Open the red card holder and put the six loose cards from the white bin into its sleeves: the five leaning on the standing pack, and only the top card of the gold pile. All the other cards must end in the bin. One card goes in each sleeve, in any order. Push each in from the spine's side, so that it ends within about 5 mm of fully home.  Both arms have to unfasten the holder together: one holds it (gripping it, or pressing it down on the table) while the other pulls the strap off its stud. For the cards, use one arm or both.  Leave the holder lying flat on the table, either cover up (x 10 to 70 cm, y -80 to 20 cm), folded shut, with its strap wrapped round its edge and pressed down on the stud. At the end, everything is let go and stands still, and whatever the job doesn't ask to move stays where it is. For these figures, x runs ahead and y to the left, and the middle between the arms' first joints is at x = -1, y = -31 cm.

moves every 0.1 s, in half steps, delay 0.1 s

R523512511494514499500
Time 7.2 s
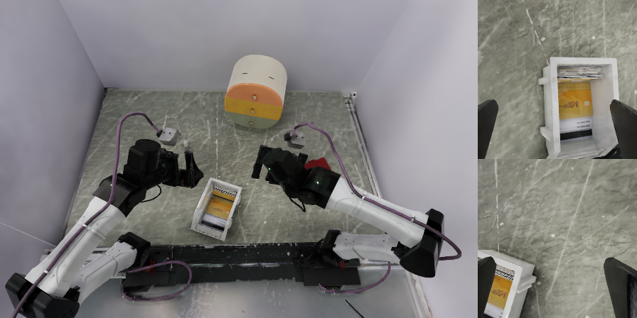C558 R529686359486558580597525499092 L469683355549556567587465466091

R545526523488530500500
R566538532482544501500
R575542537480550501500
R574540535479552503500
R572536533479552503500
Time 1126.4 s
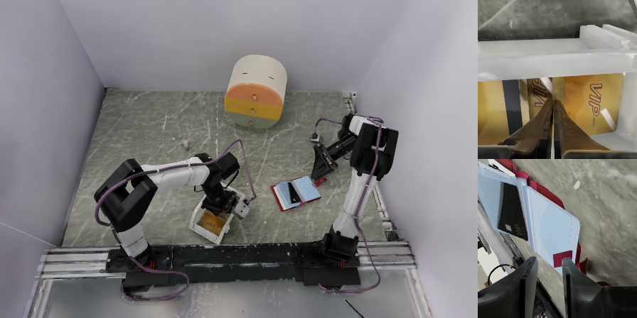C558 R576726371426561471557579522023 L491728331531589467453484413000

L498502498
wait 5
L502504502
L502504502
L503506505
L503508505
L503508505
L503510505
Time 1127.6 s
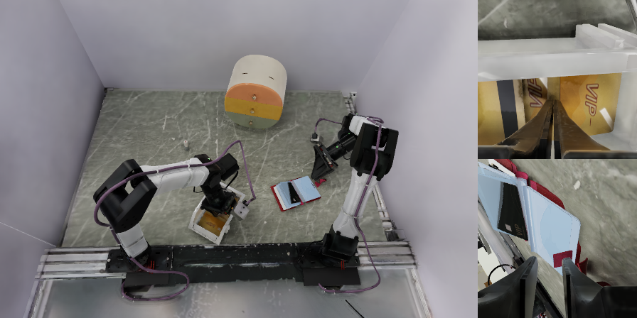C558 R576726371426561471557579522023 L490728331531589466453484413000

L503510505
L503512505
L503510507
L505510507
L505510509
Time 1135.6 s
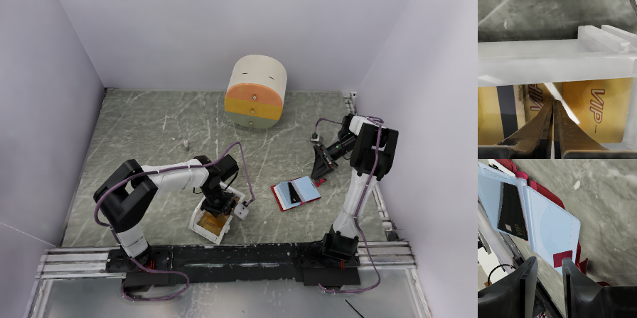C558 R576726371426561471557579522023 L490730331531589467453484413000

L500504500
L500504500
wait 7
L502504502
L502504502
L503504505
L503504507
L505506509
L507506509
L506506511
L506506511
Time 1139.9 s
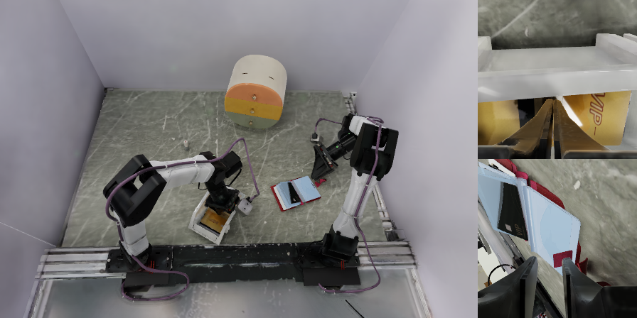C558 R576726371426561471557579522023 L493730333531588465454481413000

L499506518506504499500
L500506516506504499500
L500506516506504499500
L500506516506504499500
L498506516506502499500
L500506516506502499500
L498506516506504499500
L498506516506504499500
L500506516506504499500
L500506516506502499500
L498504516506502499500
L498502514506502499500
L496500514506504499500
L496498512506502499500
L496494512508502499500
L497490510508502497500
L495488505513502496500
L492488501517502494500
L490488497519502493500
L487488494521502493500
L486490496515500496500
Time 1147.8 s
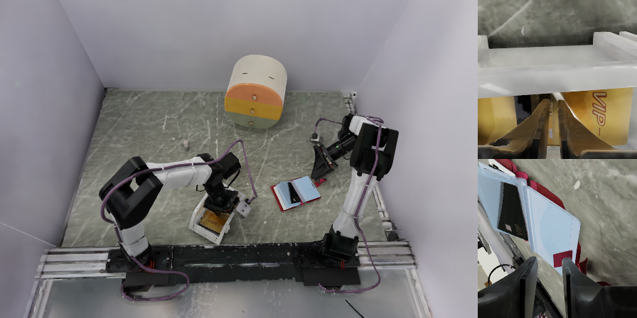C558 R576726371426561471557579522023 L493730333532588466452485413006

L496502499
L496502499
L496502499
L496502499
L496502499
hold
L496502499500500502507
L496502499500500502507
L496502499500500502505
L496502497
L496500497
L496500497
L496502497
L496502497
L496500497
L496500497
L496500497
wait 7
L500500500
L500498500500500498500
L502496502
L502494502502500498500
L502494502507500497500
L502492502509500493500
L500492502511500494500
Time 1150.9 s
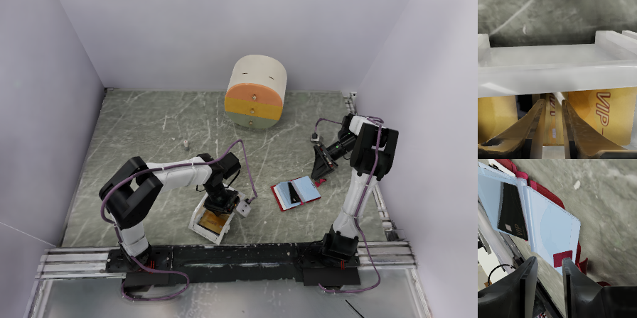C558 R576726371426561471557579522023 L493730333533589467452486413012

L499492504513500492500
L501492504511500494500
L503492507509500493500
L503492507507498495500
L503492505507498497500
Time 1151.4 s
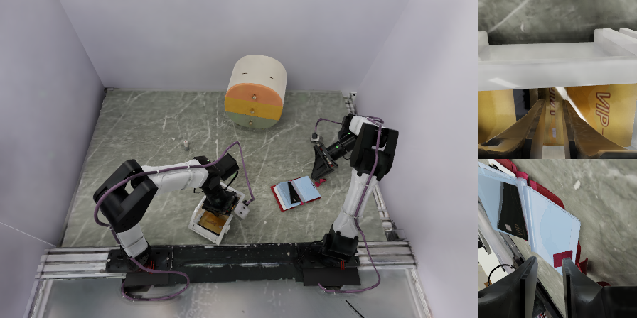C558 R576726371426561471557579522023 L492730333534589470452490413012

L503492505507498497500
L503492505507498497500
L503492507507498497500
L503492507505498497500
L503492507505498497500
L503492507505498497500
L503492505505498497500
L505492505505498497500
L505492505505498497500
L503492507505498497500
L503490507505498497500
L505490507505498497500
L505488507505498497500
L505488505505498497500
L505488507505498497500
L505488507505498497500
L505488507505498497500
L505490507505498497500
L505490507505498497500
L505490507505498497500
L505490507505498497500
L505488507505498497500
L505490507505498497500
L505490507505498497500
L505488507505498497500
L505488507505498497500
L505488507511498494500
L503488507516498490500
L503488507520498489500
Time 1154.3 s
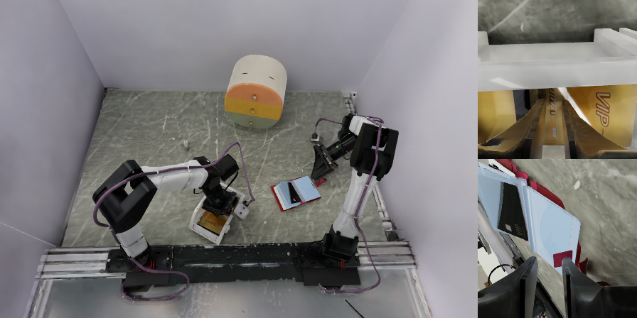C558 R576726371426561471557579522023 L492730333535590472451492413012

L505488507522498487500
L507488507520498487500
L509488505520496487500
L509488507516496488500
L509488507509496491500
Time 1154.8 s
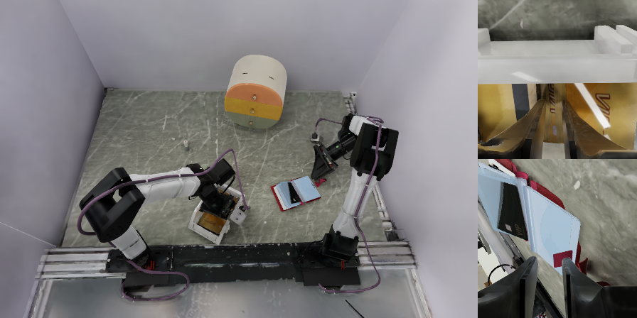C558 R576726371426561471557579522023 L492730333539590482450504413012

L509488507505496493500
L509488505503496494500
L509488505503496494500
L508490503503496494500
L506490503503496494500
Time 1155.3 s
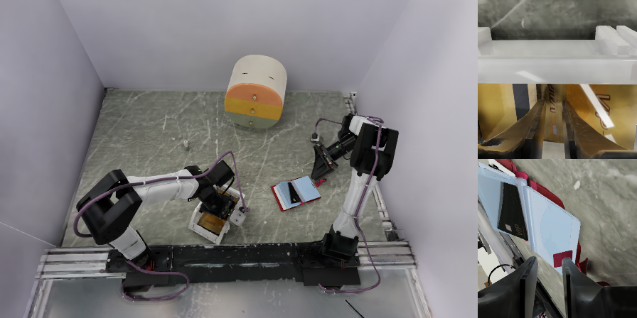C558 R576726371426561471557579522023 L491730333539591483451505413012

L508490503503498494500
L508490503
L510492503
L510490503
L510492501
L510492501
L510494501
L510498503
L510500501
L510504501
L510504501
L510504503
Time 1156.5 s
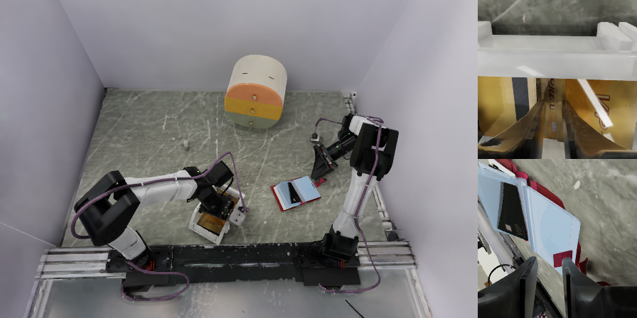C558 R576726371426561471557579522023 L491730333539591485453506412013

L510504503501502496494
L510504503501502496494
L510504501501502496489
L510504503501502496495
L511504506
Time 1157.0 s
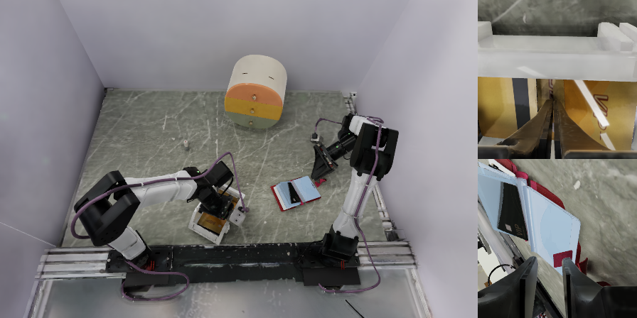C558 R576726371426561471557579522023 L491730334540591485453506412000

L511504508
L511504508
L511504508
L511502508
L511502508
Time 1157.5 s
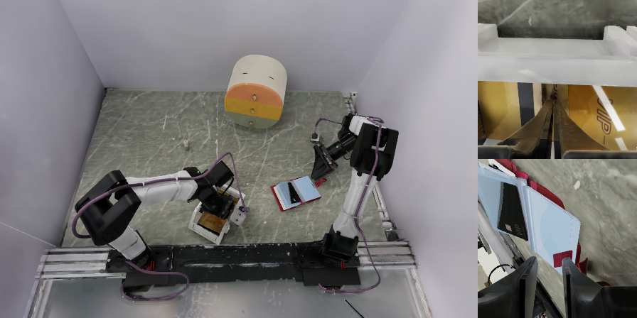C558 R576726371426561471557579522023 L492731334541590486453508412000

L509500507
L509500507
L509500505
L509500505
L507500505
L505500505
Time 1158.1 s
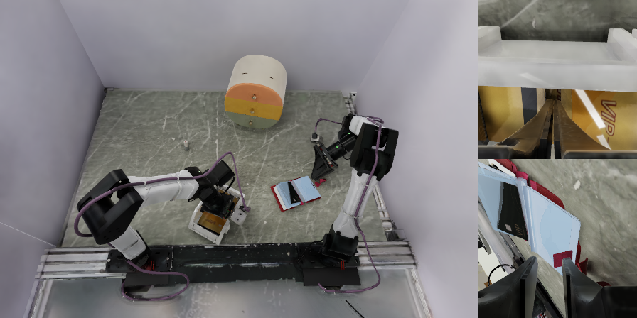C558 R576726371426561471557579522023 L493731335541590486453507412000

hold
hold
hold
hold
hold
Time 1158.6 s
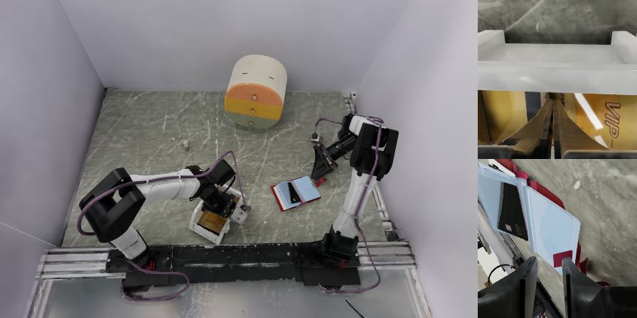C558 R576726371426561471557579522023 L493731335541590485452507413000

L500492502
L501486504
L500478500
L499470496
L492476485
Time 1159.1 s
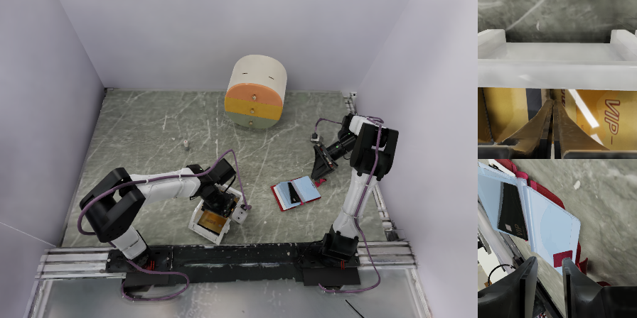C558 R576726371426561471557579522023 L493730335540590484452506413000

L487478476505500497500
L486480470507500495500
L481486463507498495500
L482494467505498497500
L488498474505496497500
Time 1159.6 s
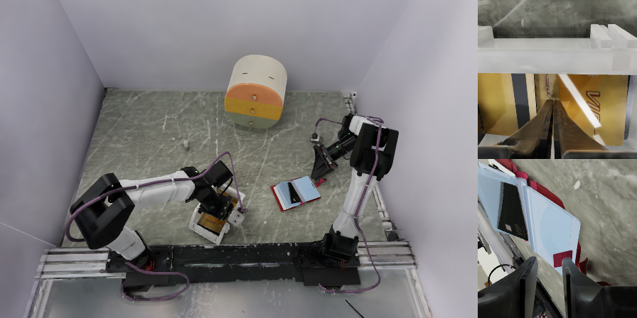C558 R576726371426561471557579522023 L490728331541590484450507414000

L490498482507494497500
L494498485507496497500
L495500489507496497500
L499502496507494497500
L498504498507494497500
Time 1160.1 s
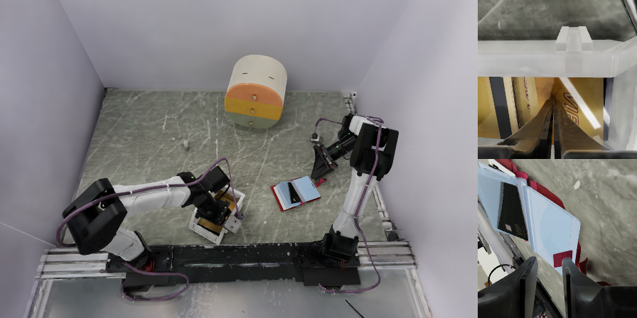C558 R576726371426561471557579522023 L489728328541590484450507414000

L498504500507494497500
L498502500507496497500
L498504500506496499500
L496504499506496499500
L496504497506496501500
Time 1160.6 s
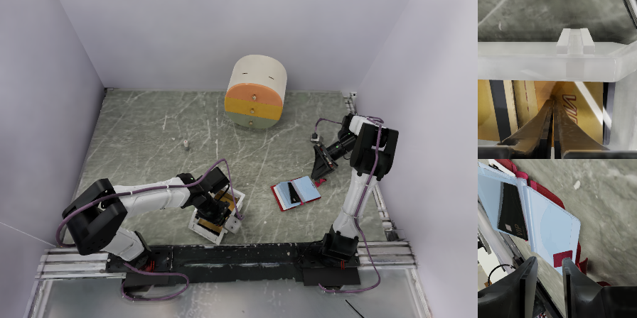C558 R576726371426561471557579522023 L490729328542589485451508413000

L494504497506496501500
L494504497504496501500
L492504497
L492502497
L494504497
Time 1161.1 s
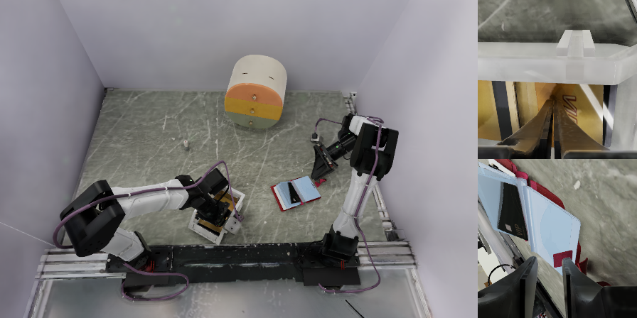C558 R576726371426561471557579522023 L490729328544589487452511413000

L494504497
L494504497
L494502497
L494502497
L494502497
L494502497
L496500499
L496498501
L497496504
L499494506
L503488510493500507500
L508482515486502510500
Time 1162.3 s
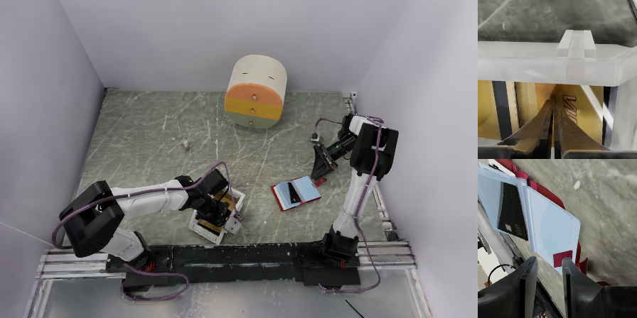C558 R576726371426561471557579522023 L490729328543589487452511413000

L513484524480502511500
L520486529478502509500
L522486527479504503500
L525486520482506499500
L524488514484506496500
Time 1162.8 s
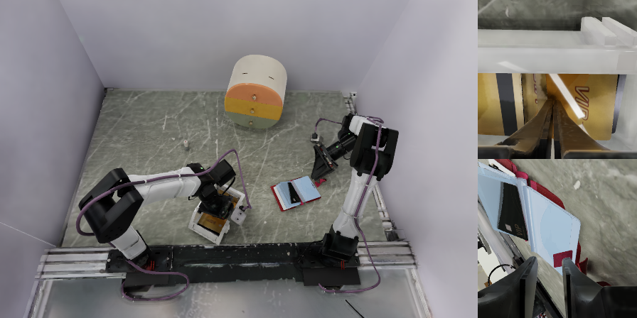C558 R576726371426561471557579522023 L489729332532592477454494411000

L527490512487506494500
L525494512489506492500
L527496512494504489500
L525494510496504487500
L525494510498504488500
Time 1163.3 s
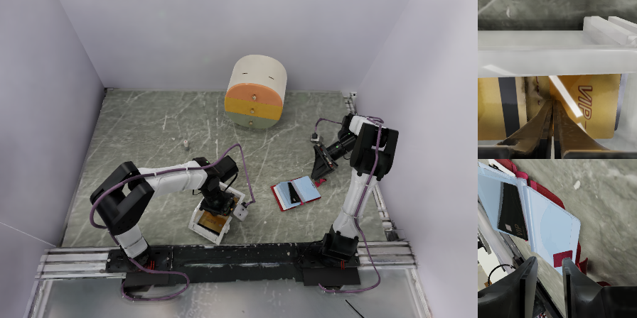C558 R576726371426561471557579522023 L489730332529591472455488412000

L525494510498506488500
L525494510498504488500
L525494510498504488500
L525494510498504488500
L523494509499504490500
L519494509499504492500
L515494508501502494500
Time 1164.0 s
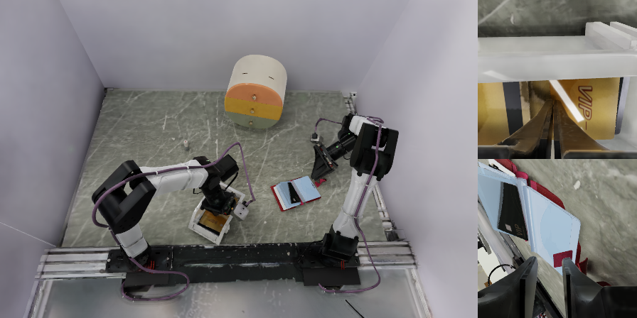C558 R576726371426561471557579522023 L491730332532590470453487413000

L509496507
L505496507
L501496506
L501496504
L500496502
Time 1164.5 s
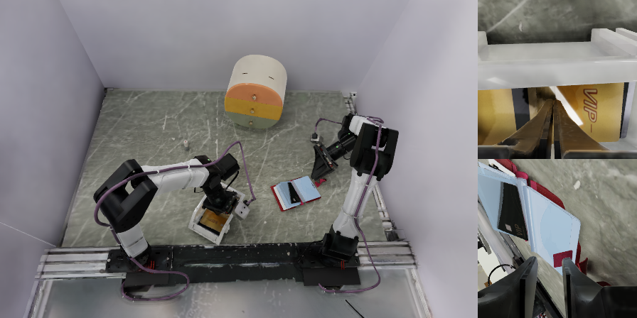C558 R576726371426561471557579522023 L492729333533589470452489413000

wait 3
L498500502
L500500502
L500502502
L499502504
L499504504
L499506504
L499508504
L500510502
L500512502
L498514502
L498514500
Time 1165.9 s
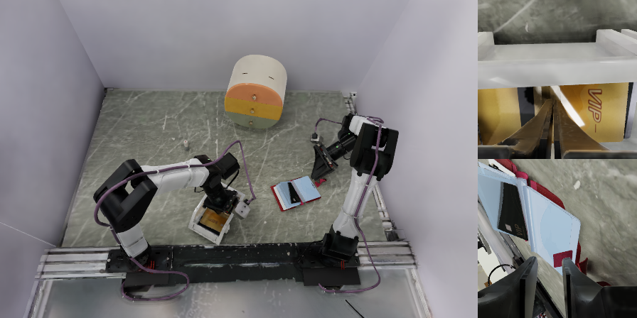C558 R576726371426561471557579522023 L493729334534589471452490413000

L496514499
L494514497
L494512497
L494512497
L492512497
L494508497
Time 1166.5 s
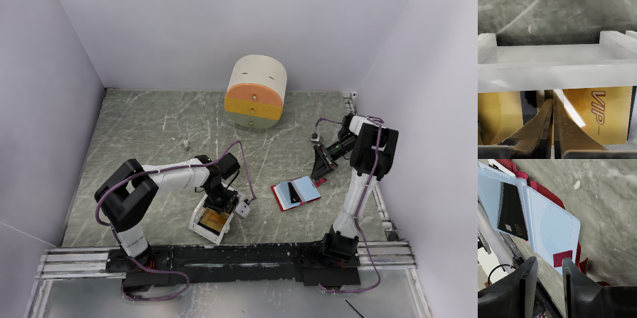C558 R576726371426561471557579522023 L493730334534589471452490413000

L494506497
L494504497
L494504497
L494504497
L494504497
L494504497
L494504497
L494502497
L494502497
L494502497
L494502497
L494502497
L494502497
L494502497
L496498499
L496494499
L496490499
L498484502
L499486506502500500514
L503486508502500500509
L504486513502500500515
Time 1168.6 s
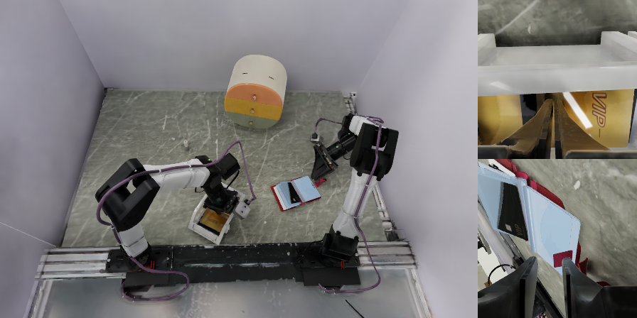C558 R576726371426561471557579522023 L493730334534589470453489413009

L508488513504502501506
L512488518504502499514
L513490522507502497509
L515492524507502497507
L518496527509502495500
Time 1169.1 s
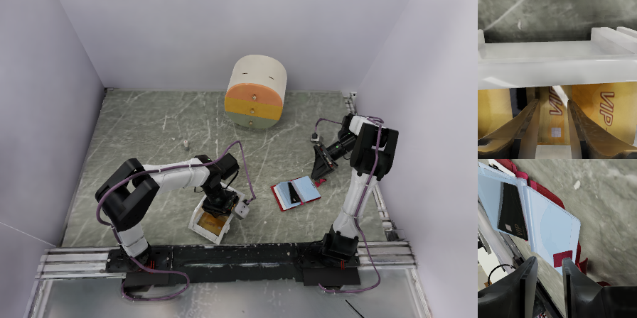C558 R576726371426561471557579522023 L492730333533589469453486413022

L518496527509502495500
L518498527509502495500
L518498527509502495500
L518498527509502495500
L518498527509502495500
L518498527509502495500
L518498527509502495500
L518498527511502495500
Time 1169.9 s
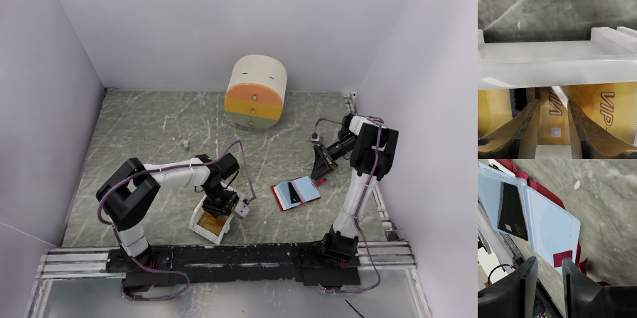C558 R576726371426561471557579522023 L492730333532589468453486413022

L518498527511502495500
L518498527511502494500
L518498527511502494500
L518498527511502494500
L518498527511502494500
L518498527511502494500
L518498527511502494500
L518500527511502494500
L517500525511502494500
L517502525511502494500
L517504525511502494500
L517504525511502494500
L517504525511502494500
L517504525511502494494
L517504525511502494494
L517506525511502494492
L517504523509502495500
L515506520509502495500
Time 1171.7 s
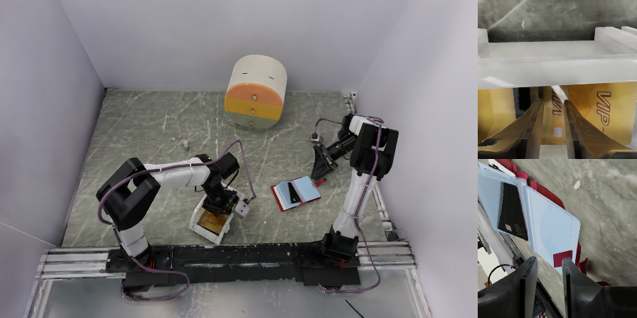C558 R576726371426561471557579522023 L492730334533589469453487413014

L514504518509502495500
L514504518509502495500
L514504518509502495500
L514504518509502495500
L514504518508502497500
L514504518509502495500
L514504518508502497500
L514504518508502497500
L514504518508502497500
L514504518507502495500
L514504518509502495500
L514504518508502497500
L514504518509502495500
L513504520509502495500
L513504520509502495495
L515504520508502497495
L513504520507502497495
L512504518507502497500
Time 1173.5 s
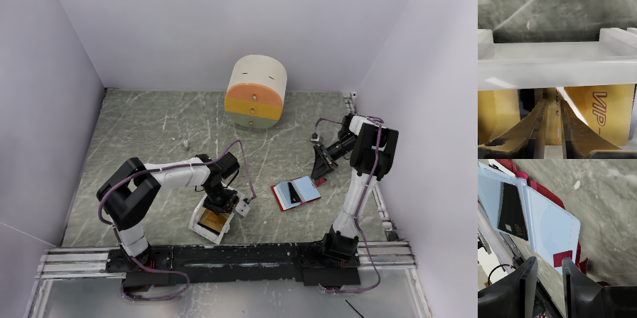C558 R576726371426561471557579522023 L492731334533589469453488413009

L512504516507502497500
L512504516507502497500
L512504516507502497500
L512504516507502497500
L512504516507502497500
L510504516507502497500
L510504516507502497500
L510504516507502497500
L512504516507502497500
L510504516507502497500
L510504516507502497500
L510504516507502497500
L510504516507502497500
L510504516507502497500
L510504516507502497500
L509502509507502497500
L505502505507502497500
L504484503507502497500
L504468503507502497500
L504468503507502497500
L504468503507502497500
L503470505507502497506
L505472507507502497506
L507474507505502497510
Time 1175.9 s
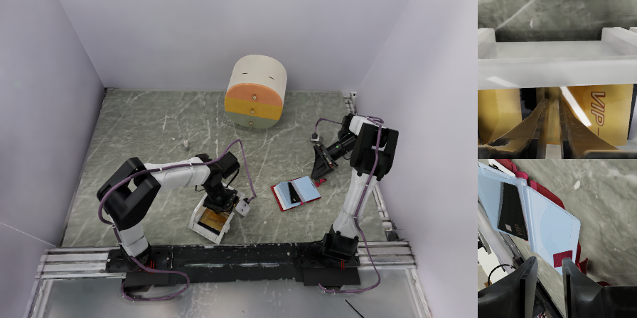C558 R576726371426561471557579522023 L492730335533590471453489412009

L511478506501502496507
L512482504499502496510
L512484502497502495507
L510492497496500497505
L507498493494500497500
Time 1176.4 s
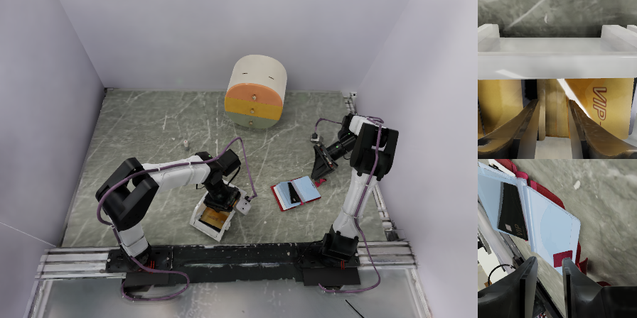C558 R576726371426561471557579522023 L493728338533591474452493413023

L503504490492500499500
L505506491492500499500
L504508488492500499500
L504512488492498499500
L504510488492498499500
L502512486490500499500
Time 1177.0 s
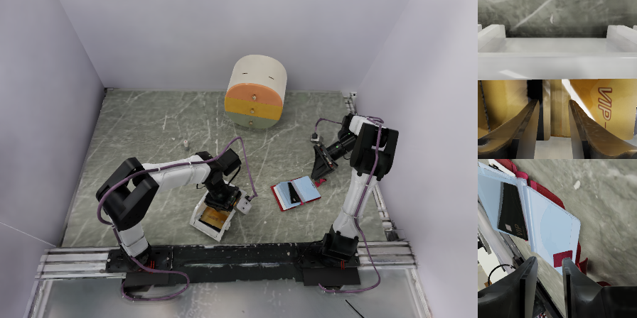C558 R576726371426561471557579522023 L494729339534591476452495413023

L498512484490498501500
L497510481490498501500
L497510481490498501500
L497510481488498502500
L497510481488498502500
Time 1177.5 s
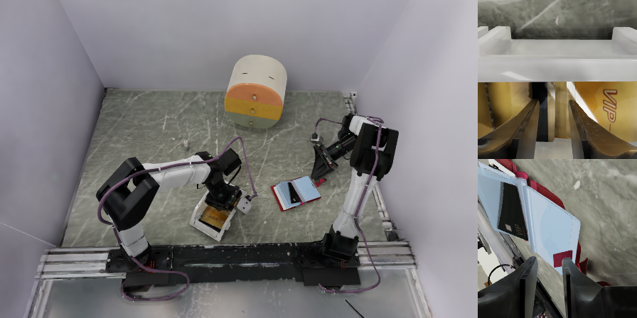C558 R576726371426561471557579522023 L494729339534591476451495413023

L497508481490498501500
L498504484490500501500
L498502484492500501500
L496504485492500501500
L495504489494500501500
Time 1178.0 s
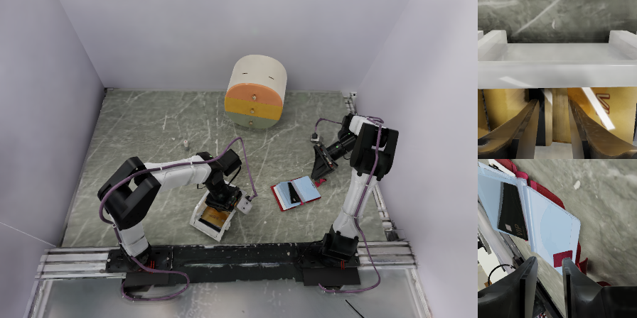C558 R576726371426561471557579522023 L495729338535590474451493413023

L493504491
L493504493
L495504495
L494504497
L494504497
